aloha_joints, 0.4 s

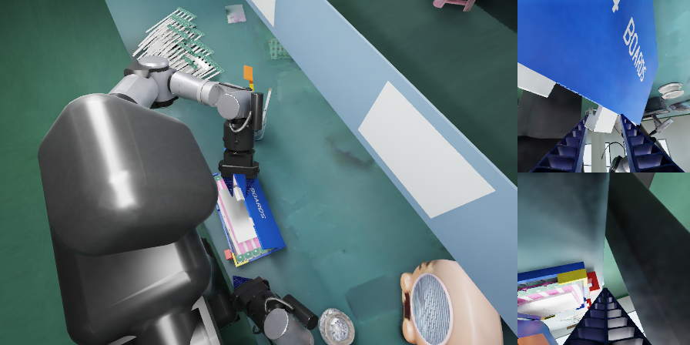R joints 5 -59 30 -122 -84 64 27, 91 -124 74, -26 59 -77, -96 -6 27, 0. L joints -37 61 -34 -118 102 80 -19, 217 85 207, -30 -53 -79, 84 -54 4, 42. Camera 142 -192 969, 19 37 -91, 89 -46 0
[-0.640, 1.068, -0.587, -2.067, 1.787, 1.396, -0.326, 0.41, 0.089, -1.035, 0.516, -2.137, -1.462, 1.122, 0.476, 0.00]

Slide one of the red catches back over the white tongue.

[-0.451, 1.081, -0.570, -2.113, 1.758, 1.323, 0.062, 0.41, 0.089, -1.035, 0.516, -2.137, -1.462, 1.122, 0.476, 0.00]
